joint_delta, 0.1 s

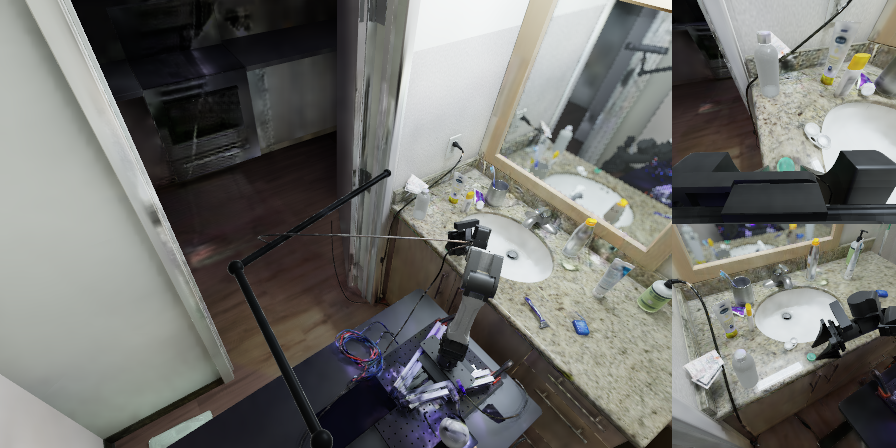R joints 34 102 58 9 -32 -19, 336 318 37, 29 83 -48, 94 -34 -1, 47. Camera -613 -234 1185, 39 58 -72, 83 -56 0

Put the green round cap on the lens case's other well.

R502533525505482471501
